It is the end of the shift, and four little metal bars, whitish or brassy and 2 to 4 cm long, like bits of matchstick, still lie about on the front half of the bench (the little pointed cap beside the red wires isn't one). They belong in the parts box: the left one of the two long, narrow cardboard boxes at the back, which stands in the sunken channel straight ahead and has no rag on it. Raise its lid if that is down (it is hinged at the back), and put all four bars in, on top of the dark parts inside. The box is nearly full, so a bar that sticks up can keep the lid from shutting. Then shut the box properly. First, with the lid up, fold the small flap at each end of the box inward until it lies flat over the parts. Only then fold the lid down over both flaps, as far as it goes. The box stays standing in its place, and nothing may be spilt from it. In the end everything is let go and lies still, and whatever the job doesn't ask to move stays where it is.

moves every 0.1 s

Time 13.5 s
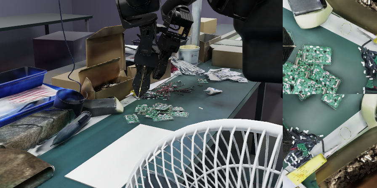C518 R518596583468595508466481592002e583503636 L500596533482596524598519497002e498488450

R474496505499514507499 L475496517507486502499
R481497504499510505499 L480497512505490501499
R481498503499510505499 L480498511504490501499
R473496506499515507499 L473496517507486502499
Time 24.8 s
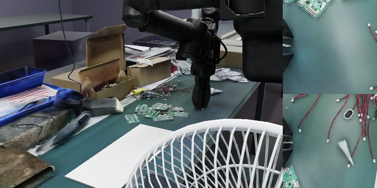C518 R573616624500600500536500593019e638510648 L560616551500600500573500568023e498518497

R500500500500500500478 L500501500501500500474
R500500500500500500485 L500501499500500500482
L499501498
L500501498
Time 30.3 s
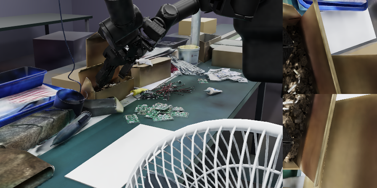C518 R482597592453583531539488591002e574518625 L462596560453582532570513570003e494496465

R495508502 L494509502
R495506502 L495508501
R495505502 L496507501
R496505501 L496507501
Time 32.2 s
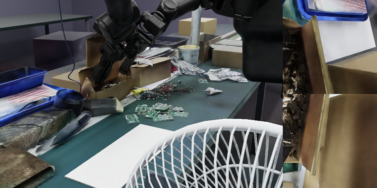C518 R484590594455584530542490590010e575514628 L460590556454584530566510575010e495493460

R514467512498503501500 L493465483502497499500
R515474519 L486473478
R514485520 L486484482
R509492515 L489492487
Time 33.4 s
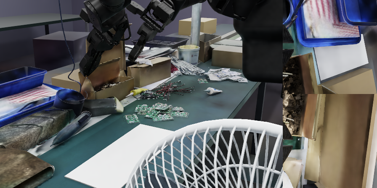C518 R493581605455584530544492590010e586508637 L451580544454584530565508576010e499489448

R501497504 L498498499
R501499502 L499498500
hold
hold
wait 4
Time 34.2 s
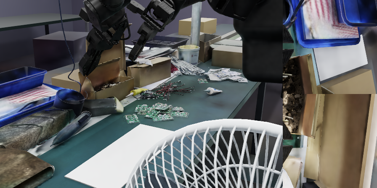C518 R493581606455584530544492589010e586507637 L451580544454584530565508576010e499489448

R498508501500501500490 L497507501501500499490
R496515503500501500490 L494514502501500499490
R496520503500500500494 L493519501500499500494
R496521503 L494520501
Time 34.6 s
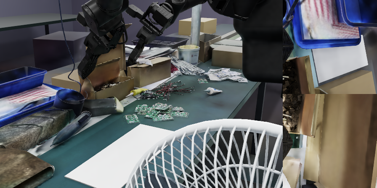C518 R492586607454584530545492589000e585509637 L449584545454583531564507576000e498490449

R495516499 L498517504
R494512494 L501514507
R491507487 L506510511
R490506484 L510506514
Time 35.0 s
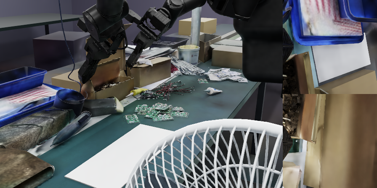C518 R489590604454584530545492589000e582511634 L449588548454583530564508577000e496492453

R490507484 L513507515
R491508485 L514509515
R493511488 L514511513
R495512490 L513511512
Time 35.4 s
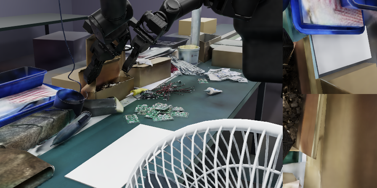C518 R486593600454584530545492589000e578514630 L453591554454583530564508577000e495493458

R496514493 L511512510
R497514493 L509513508
R498509496 L507513506
R500504497 L505514505
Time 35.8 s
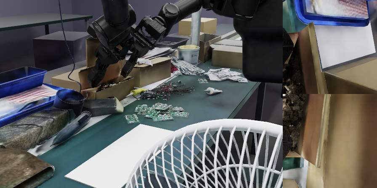C518 R485597598454584530545492589000e576516628 L456595557454583530564507576000e494495461

L503509503
L502504501
R506483493 L503487501500500499500
R512465487 L504472502499499498500
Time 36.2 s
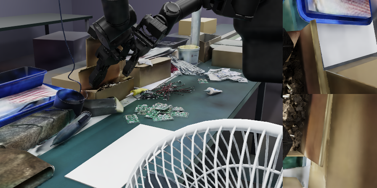C518 R487593596455584531545491589000e577515629 L457594556455585529564507577000e494495462

R517457481 L503461504500498498500
R521461478 L502459506501498498500
R526466474 L503460504501499498500
R526466473 L502459504500499498500
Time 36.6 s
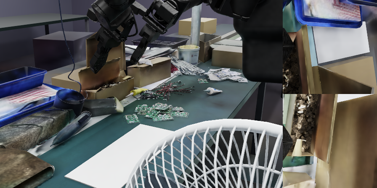C518 R496579587455584531545491589000e578510631 L459579557458587528562505579000e496488460

R515480483 L501475503
R503492494e499492501 L498489503
Re500494501
hold
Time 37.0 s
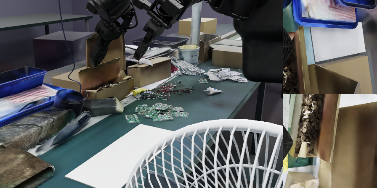C518 R498575585454584530545492589000e578508631 L458575558458587528561504579000e496485460

hold
hold
L488498508
L475497517
L477497515
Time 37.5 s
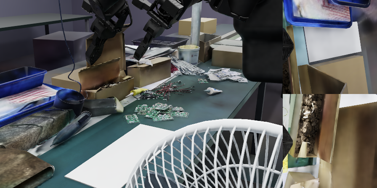C518 R499575585454584530545492589000e578508631 L453574562458587528562505579000e496485465

L478499513
L475502517
L478511514
L486522508
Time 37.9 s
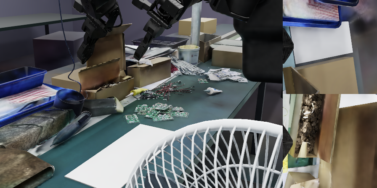C518 R498575584454584530545492589000e578508631 L445576568458586528562505579000e495486472

L500525499
L509521493
L520513489
L528509487
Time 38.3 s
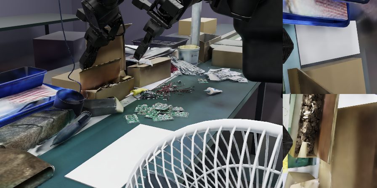C518 R498575584454584530545492589000e578508631 L449582565458586527561505579000e494489471

L531510488
L530513489
L519510493
L516514495
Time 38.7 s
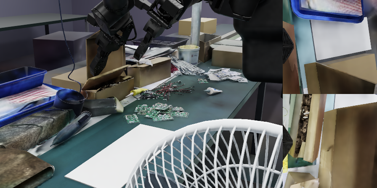C518 R498575584454584530545492589000e578508631 L458586562458586528561505579000e494491465

L513515496
L515518494
L510512496
L506510498
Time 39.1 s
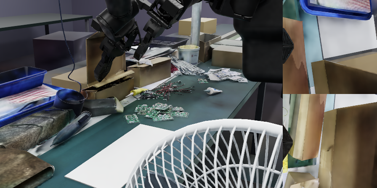C518 R498575584454584530545492589000e578508631 L461591561458586528561505579000e494493465

L504510500
L504512499
L504509500
L502508500
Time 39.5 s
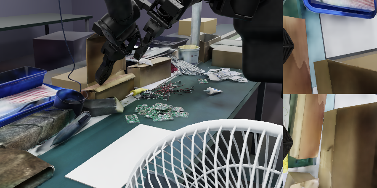C518 R498575584454584530545492589000e578508631 L463594561458586528561505579000e494495466

L502508501
L501509501
L501509501
L501506500
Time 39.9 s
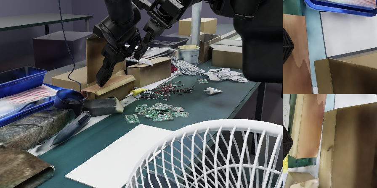C518 R498575584454584530545492589000e578508631 L463596562458586528561504579000e494496467

L501505499
L502504498
L502504498
L502504498
L502504498
L502504498
L502504498
L502504498
R500500500500500500520 L504492497500500500520
R500500500500500500520 L506481495500500500520
R500501500500500500517 L511472493500500500518
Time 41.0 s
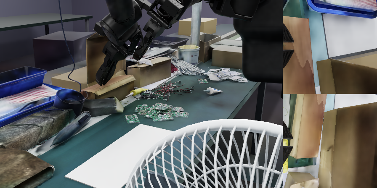C518 R498575584454584530545492589015e578507631 L464592559458587527561505579015e494494464

R500501500500500500507e497482499 L512470494501500500507
Re496477498 L512476496
R499497502 L510481496
L510484496
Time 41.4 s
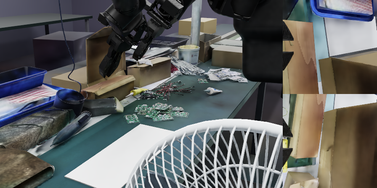C518 R498575584454584530544492589019e577503631 L469584557458587527561504579019e495491459

L509487496
Re497479497 L507489497
Re496475497 L505490498
R500498503 L504491499
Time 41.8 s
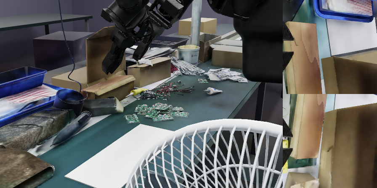C518 R498575584454584530544492589019e576499630 L471581555458587527561504579019e496489456

L504492499
L504493498
Re497481496 L504493498
Re497479495 L504493499
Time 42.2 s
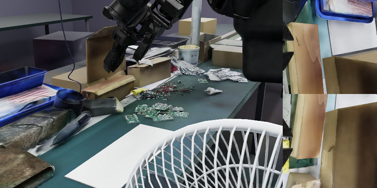C518 R499575584455584530545492589019e576496630 L473579554458587527561504579019e497489454

R499498501 L502495500
L500496501
L500497501
L500497501
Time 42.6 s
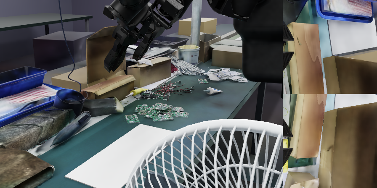C518 R499575584454584530545492589019e575494629 L474579554458587527561504579019e497489454

L499498501
L499498501
L499498501
hold
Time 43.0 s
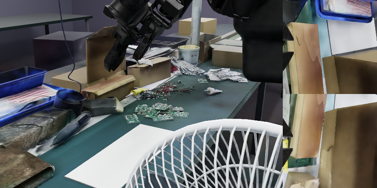C518 R499575584454584530545492589019e575493629 L473578554458587528561504579019e497488454

hold
hold
hold
hold
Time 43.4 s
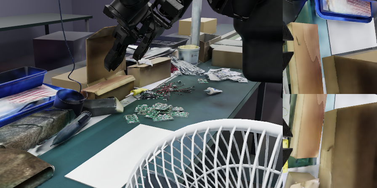C518 R499575584454584530545492589019e575493629 L473578554458586528561504579019e497488454

hold
hold
hold
hold
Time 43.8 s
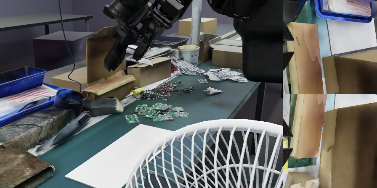C518 R499575584454584530545492589019e575493629 L473578554458586528561504579019e497488454

hold
hold
hold
hold
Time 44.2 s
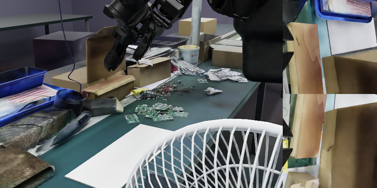C518 R499575584454584530545492589019e575493629 L473578554458586528561504579019e497488454

done
